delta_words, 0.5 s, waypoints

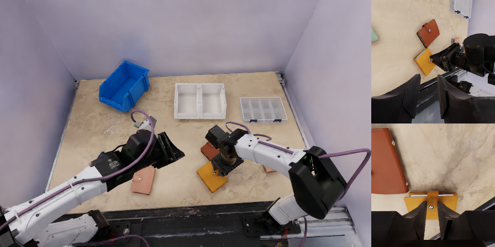R 128 824 301, 9 99 12, 57 5 -82, 19. L -37 674 301, 55 60 58, 72 -69 3, 31. Camera 864, -1 84 54, 100 1 0

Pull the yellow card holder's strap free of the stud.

R right 57 down 1 away 5 tipnear 2 cw 9 tipright 3 close 19 L right 67 down 53 near 21 tipnear 13 tipright 6 close 19
